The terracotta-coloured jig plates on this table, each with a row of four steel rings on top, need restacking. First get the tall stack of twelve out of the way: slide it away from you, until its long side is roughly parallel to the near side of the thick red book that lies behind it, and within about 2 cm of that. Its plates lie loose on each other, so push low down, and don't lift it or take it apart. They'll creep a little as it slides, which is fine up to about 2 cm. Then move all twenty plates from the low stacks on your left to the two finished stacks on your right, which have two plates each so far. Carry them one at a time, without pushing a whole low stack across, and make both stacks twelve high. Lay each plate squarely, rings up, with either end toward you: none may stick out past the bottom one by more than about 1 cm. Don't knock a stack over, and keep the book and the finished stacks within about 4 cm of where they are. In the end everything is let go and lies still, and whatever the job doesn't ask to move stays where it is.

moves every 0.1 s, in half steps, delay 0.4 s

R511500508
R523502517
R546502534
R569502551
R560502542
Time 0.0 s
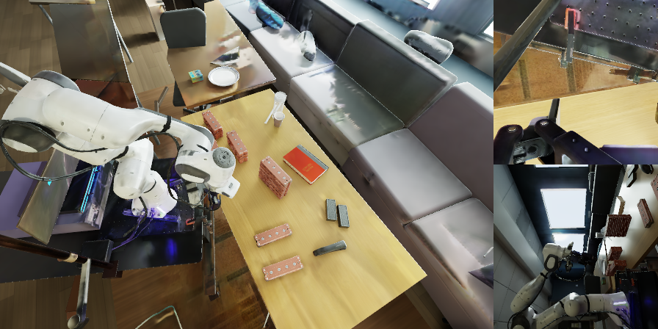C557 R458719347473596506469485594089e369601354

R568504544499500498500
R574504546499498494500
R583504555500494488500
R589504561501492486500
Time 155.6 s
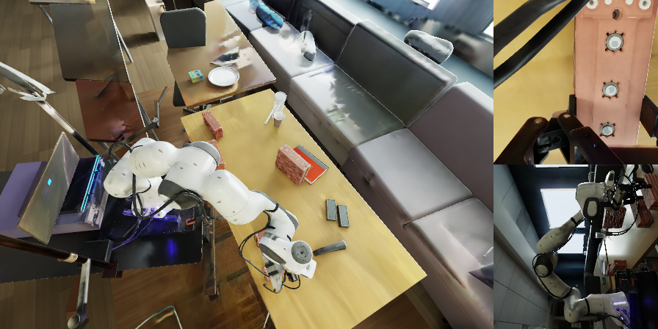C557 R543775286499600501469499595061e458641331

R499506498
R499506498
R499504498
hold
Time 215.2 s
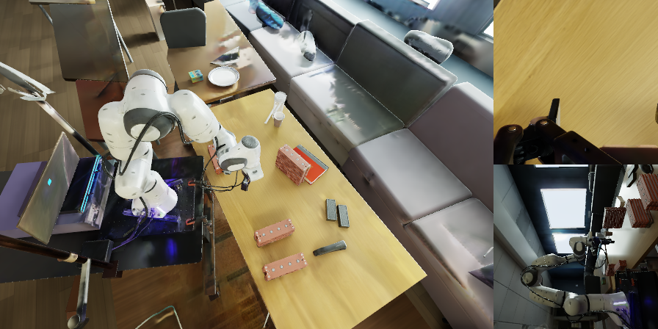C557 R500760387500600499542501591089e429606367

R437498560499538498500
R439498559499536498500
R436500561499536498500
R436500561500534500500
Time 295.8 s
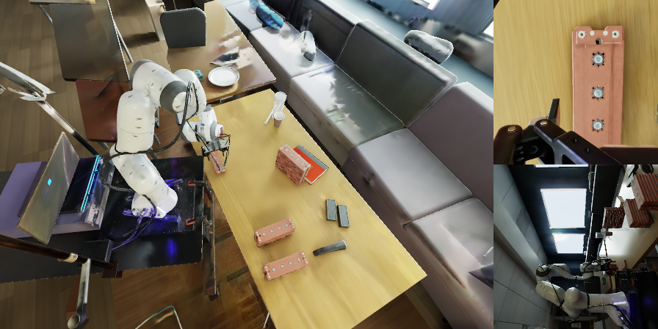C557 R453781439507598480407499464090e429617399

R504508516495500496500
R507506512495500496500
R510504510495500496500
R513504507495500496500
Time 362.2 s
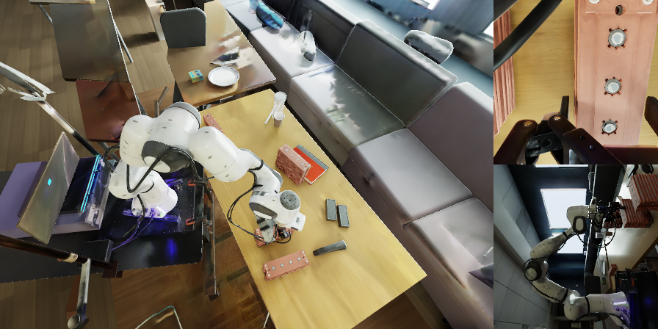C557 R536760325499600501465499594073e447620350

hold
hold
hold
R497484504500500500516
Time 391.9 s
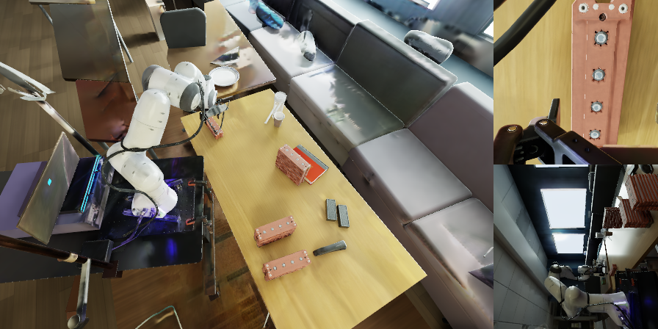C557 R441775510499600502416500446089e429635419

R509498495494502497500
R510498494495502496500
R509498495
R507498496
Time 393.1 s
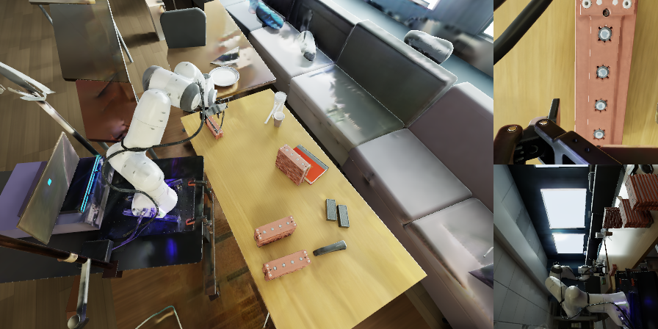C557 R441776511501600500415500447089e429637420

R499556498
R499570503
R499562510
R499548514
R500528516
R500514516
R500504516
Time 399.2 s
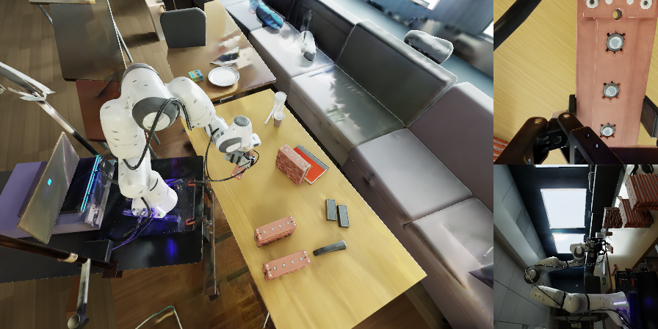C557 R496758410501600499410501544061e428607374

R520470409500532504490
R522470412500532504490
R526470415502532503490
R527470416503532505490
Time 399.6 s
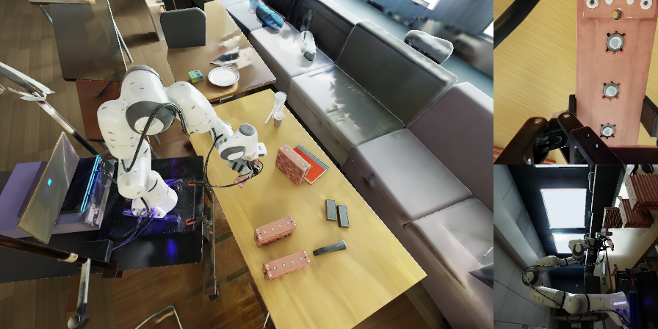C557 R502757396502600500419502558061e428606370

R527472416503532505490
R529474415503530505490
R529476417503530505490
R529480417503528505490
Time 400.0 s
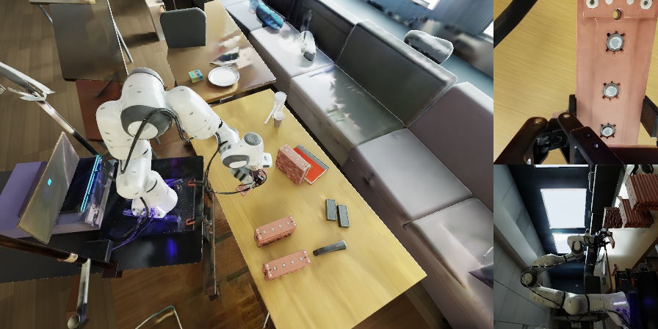C557 R508755382502600499429502570061e428606366

R531484421503528505490
R533488420504526507490
R534492422504526507490
R536492421506524506490
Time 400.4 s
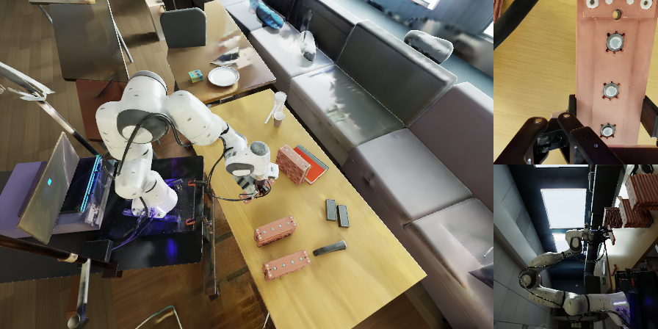C557 R515752368502600498440503580061e429606363

R536494421505524504490
R538496420506522506490
R537496422506520506490
R539498421506518506490
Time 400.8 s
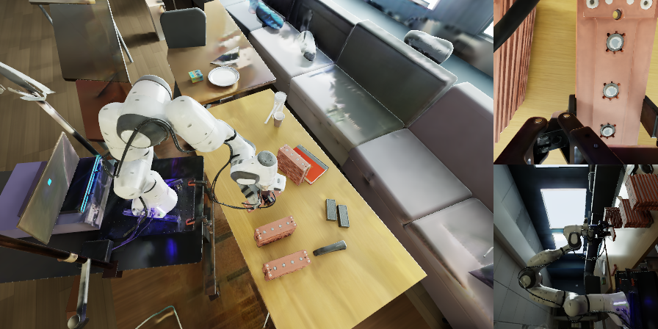C557 R520750357502600498449503586061e431607361

R539500426506514506490
R526500449507510505490
R522502458507504505490
R518504463507500505490
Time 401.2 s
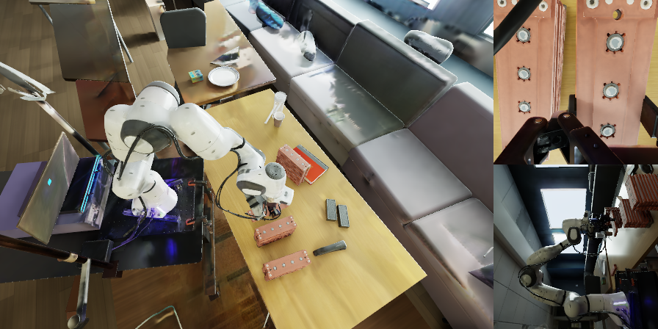C557 R526750343502600498459503591061e435610358

R517502465507498505490
R513502470506498503490
R510502476506498503490
R505504481507498505490
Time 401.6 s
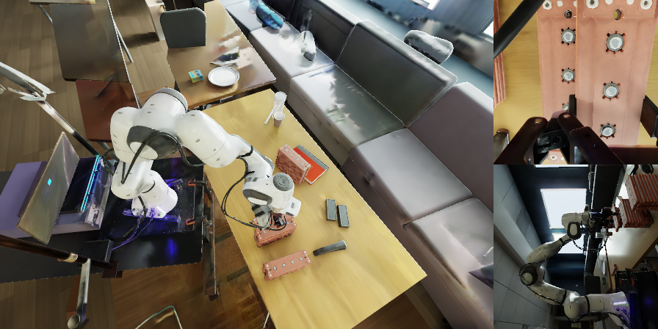C557 R532751333501600497465503594061e440613355

R504504486509498504490
R502504487509496504490
R501502490509496504490
R499504494507496505490
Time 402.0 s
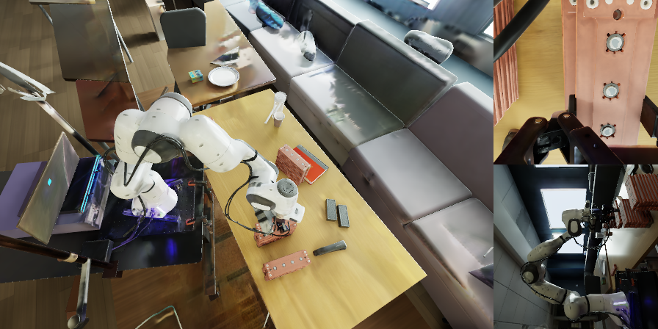C557 R535752328501600496466504594061e442615353

R498506497507496505490
R496506497508496502490
R495504498508498502490
R496500500508498502490
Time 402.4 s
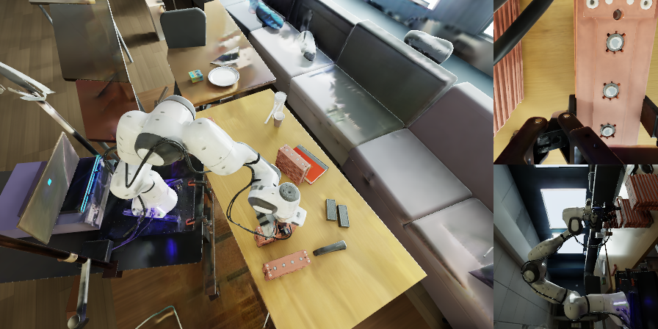C557 R536753325501600497466503594061e444616352

R497496502508498502490
R496494505508496502490
R496494505508496502490
R493496504508496502490
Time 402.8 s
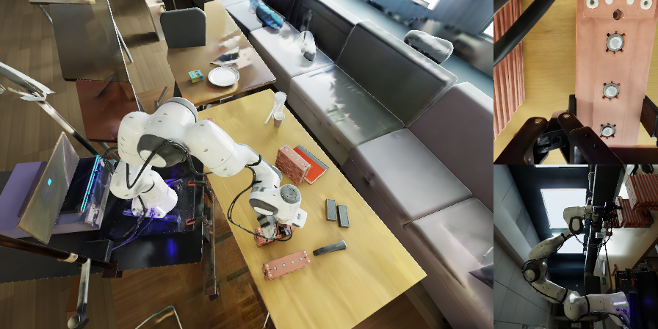C557 R536754324501600497466503594061e445617352

R493496504506498503490
R495496503
R496496505
R498496505
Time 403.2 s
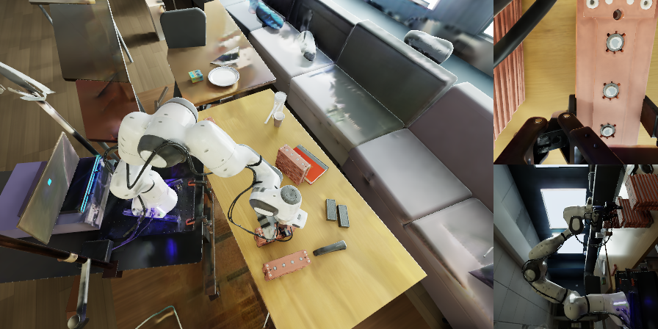C557 R536754324500600498465502594061e445617352

R498498505
hold
hold
hold
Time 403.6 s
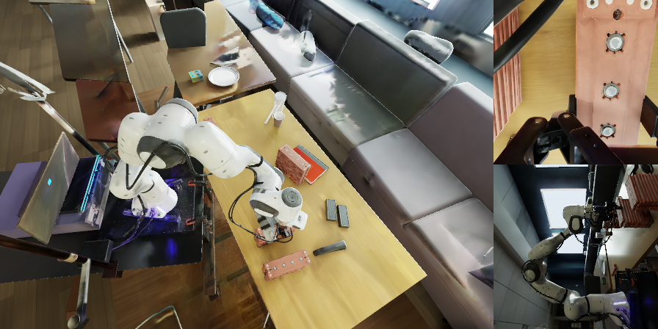C557 R536754325499600500465500593061e445617351

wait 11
R496510497
R495520498
R496520497
R499518498
R503514498498500497514
R508512498498500497512
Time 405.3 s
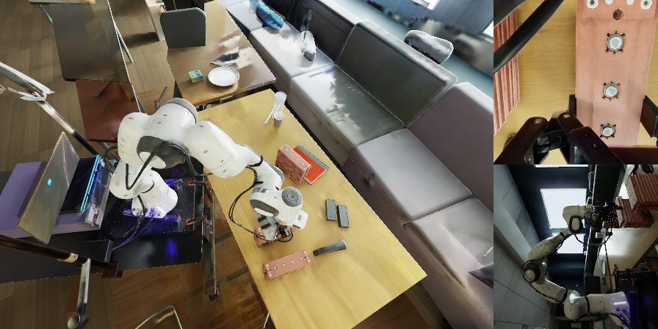C557 R535754325499600500464499593061e445617351

R508512498498500497512
R510510497498500497505
R508512498
R506512499
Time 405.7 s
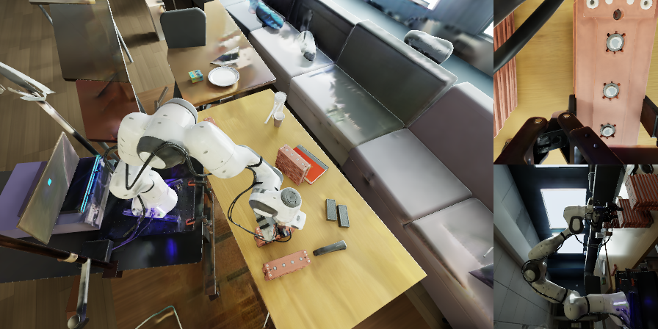C557 R534755325498600501465499593068e445617351

R503512498
R502510499
R501506502
hold
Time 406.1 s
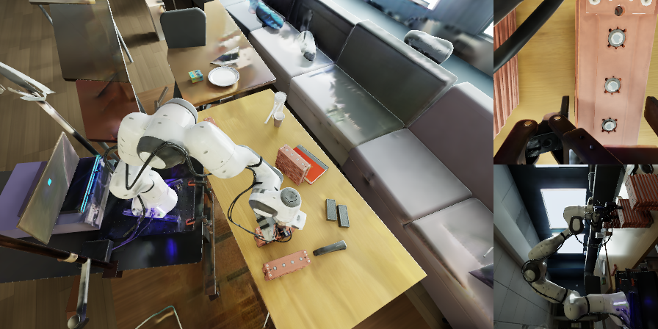C557 R535755325500600500465500593073e445618351

hold
R500484504500500500516
R499470507500500500516
R488454527500500500514
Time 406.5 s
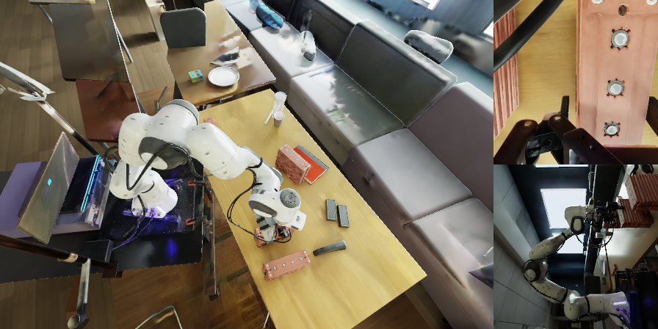C557 R535757325500600500465500593073e446618351

R476438548500500500505
R458438569501496502500
R441444583500492504500
R430456589500488504500
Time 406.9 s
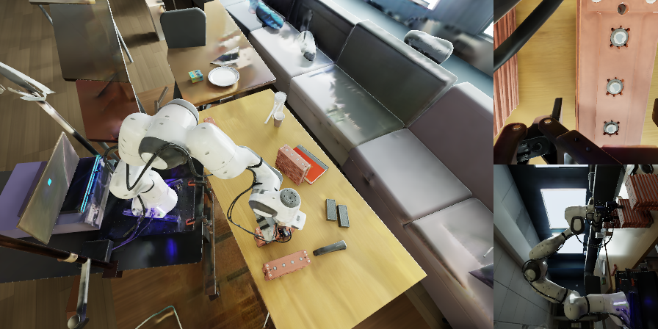C557 R536755325500600500464500593090e445617352

R426466589498484505500
R426472585497482504500
R429478583497480504500
R433482581498478501500
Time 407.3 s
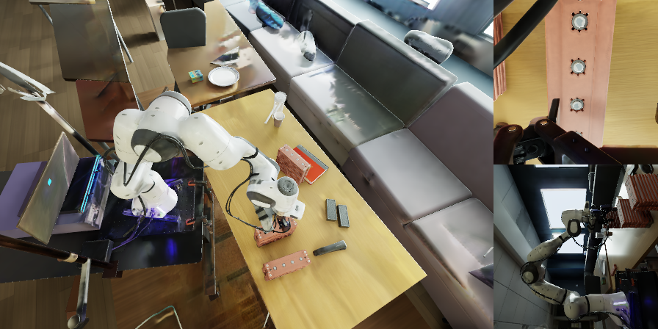C557 R533749337502600501462500592089e440613355

R436484579497478499500
R439488580497476499500
R439490580497474499500
R441490579496474497500
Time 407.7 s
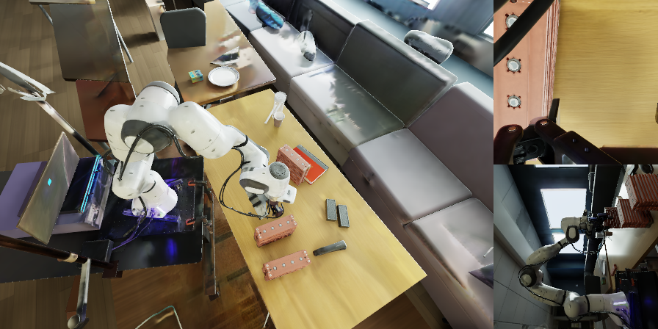C557 R525748351499600502453498588089e433608359

R443492578496472497500
R443492578496470497500
R444492577497470499500
R444494577497468499500
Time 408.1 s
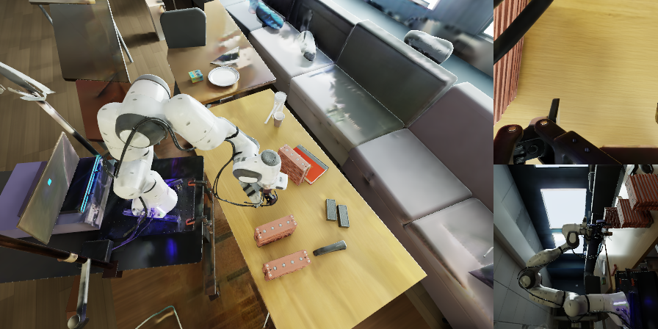C557 R518748364499600502444498583089e429606362

R446496576496468497500
R447498573496466497500
R447498573496464497500
R449498572498464497500
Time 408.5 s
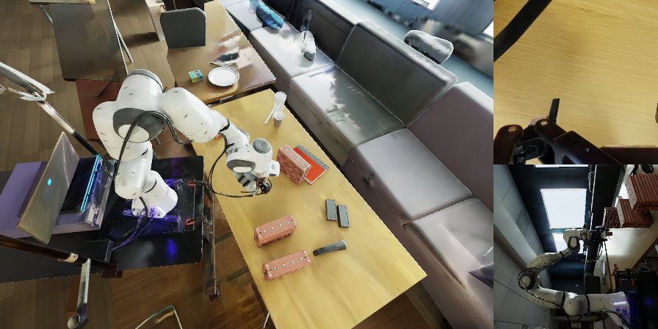C557 R510749378499600502433498575089e426604365

R450498574498462497500
R451500573498462497500
R451502573496460497500
R451502573496460497500
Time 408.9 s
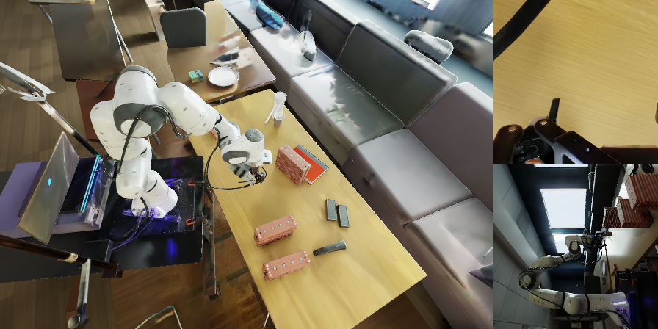C557 R503751391499600501423498564089e424604368

R454504574499460498500
R454506574499460498500
R457510574499460498500
R458514573499460498500
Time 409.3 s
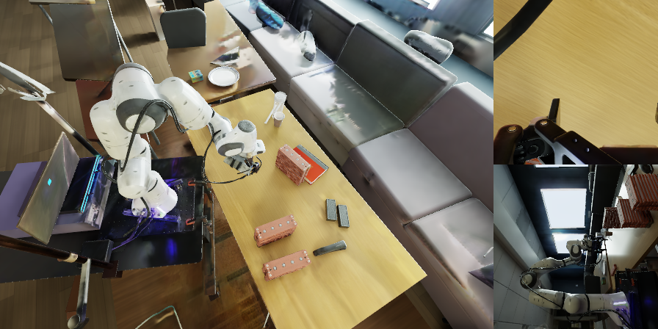C557 R496753404499600501413499550089e422604371

R459516575497460499500
R460518577497462499500
R462518580499462498500
R466518583499462498500
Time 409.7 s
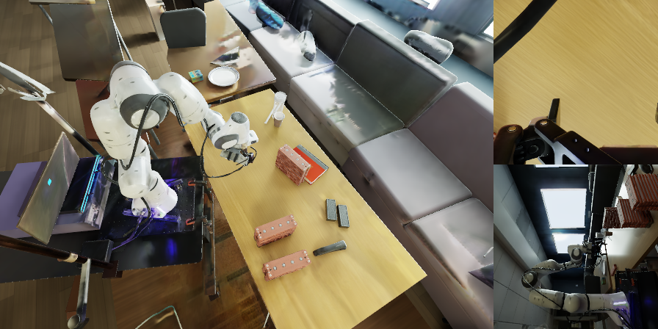C557 R490754416499600501407499536089e422604374

R469518584499462498500
R470520585499462498500
R471520587499462498500
R471522587499464498500
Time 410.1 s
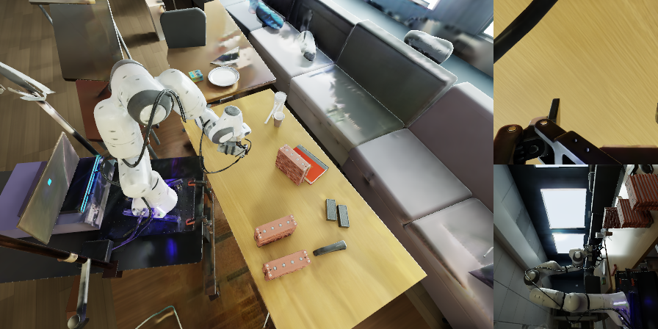C557 R481757429499600501402499518089e423605378

R471522587499464498500
R469524588499466498500
R470524590499466498500
R470524590499468498500
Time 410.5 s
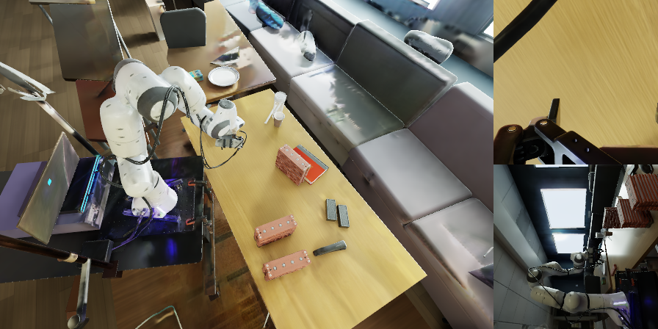C557 R474759442500600501400500501089e425607383

R471524592497470499500
R471524592497470499500
R470524590497472499500
R469526588497472499500
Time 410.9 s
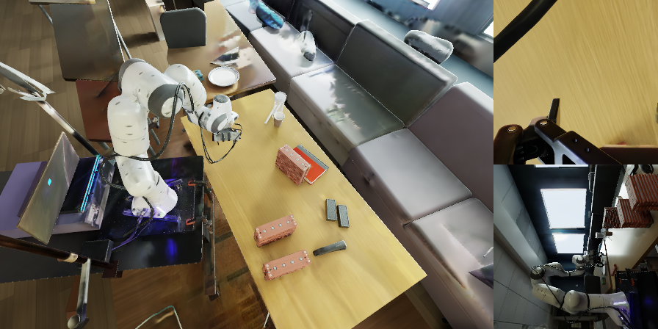C557 R467762455500600501401500484089e427611389

R470526585496474500500
R470526585495474498500
R470526585495476498500
R471526587495476498500
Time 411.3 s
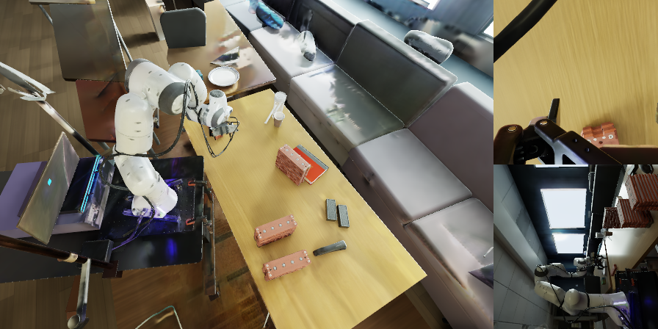C557 R461766468500600502405500470089e429615396

R471526587495478498500
R472528586495480498500
R472528586494480497500
R472528586494482497500
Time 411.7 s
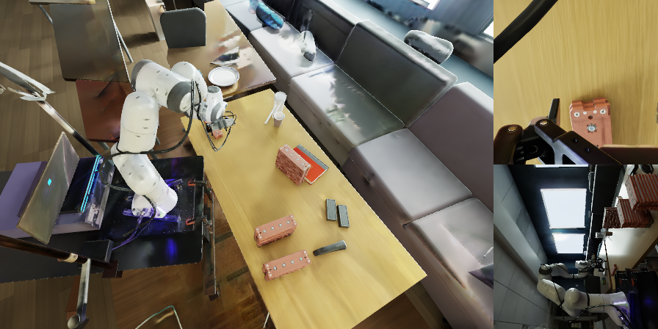C557 R454769481499600503409500459089e430620403

R476528580494486497500
R485522563494490497500
R492520552494494497500
R497516545494498497500
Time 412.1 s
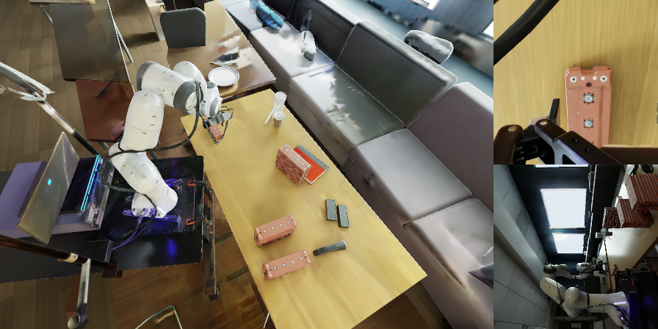C557 R447773494499600503413500450089e430626410

R501514538494498497500
R501512534494500497500
R502510529495500496500
R504510523495500496500
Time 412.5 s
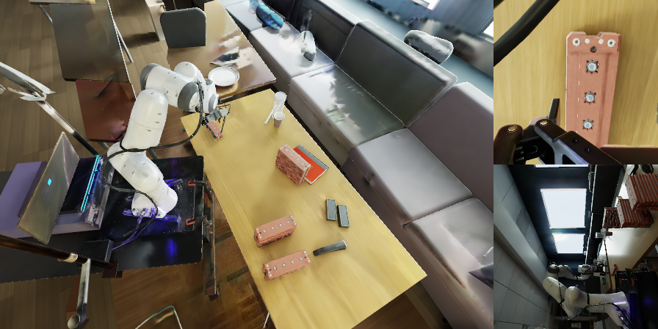C557 R443776503498600502415500447089e430632416

R504508519495498496500
R504508516495498496500
R506508515494498497500
R508506514493500495500
